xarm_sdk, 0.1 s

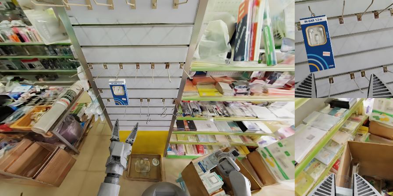R 535 -406 999, 47 -48 -74, -83 -53 -18, 33. L 535 303 1411, 100 -7 5, -6 -98 -19, 103. Camera 196 177 1901, 75 3 -66, 2 -100 -1
right.set_servo_cartesian([535.1, -406.0, 998.9, -166.6, -40.0, -65.8])
right.set_gripper_position(232)
left.set_servo_cartesian([535.3, 303.0, 1411.3, -76.3, -78.9, -107.7])
left.set_gripper_position(732)

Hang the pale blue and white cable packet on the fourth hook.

right.set_servo_cartesian([537.2, -395.1, 1066.3, -162.6, -46.5, -63.7])
right.set_gripper_position(194)
left.set_servo_cartesian([500.9, 256.3, 1358.2, -99.0, -72.1, -89.2])
left.set_gripper_position(709)
